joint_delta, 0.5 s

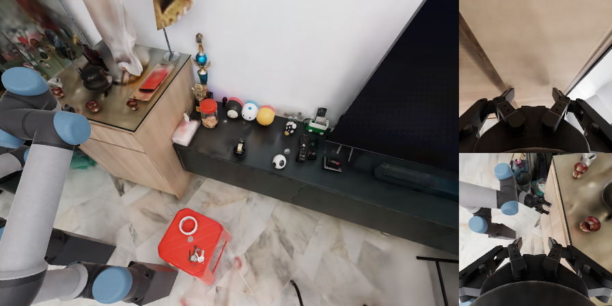R joints -168 -94 74 -78 -65 -71, 408 80 547, 4 44 -90, 100 -9 0, 60. L joints -175 -95 125 -35 -231 89, 505 266 343, 82 -57 7, -8 0 100, 85. Camera 174 -657 1122, 50 17 -85, 32 -95 0

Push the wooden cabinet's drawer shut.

R500500500500500500499 L501489502507500501500
